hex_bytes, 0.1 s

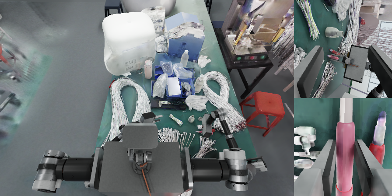R 434 1276 521, 1 100 1, 13 -1 99, 15. L 90 1119 560, 84 36 41, 30 -93 21, 41. Camera 1301, 0 84 55, 100 0 0

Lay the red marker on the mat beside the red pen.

7FD806815800800800DE78028027F48008008007E4
